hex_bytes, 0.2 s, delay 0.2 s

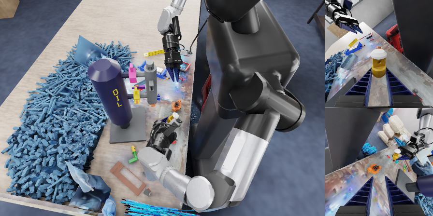R 74 746 649, 20 50 -84, -65 -57 -49, 33. L 41 794 428, 33 36 87, 76 44 -48, 34. Camera 887, 0 85 53, 100 0 0

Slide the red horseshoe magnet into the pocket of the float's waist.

79974E7A68927C8839B2B800800800800800800FFF
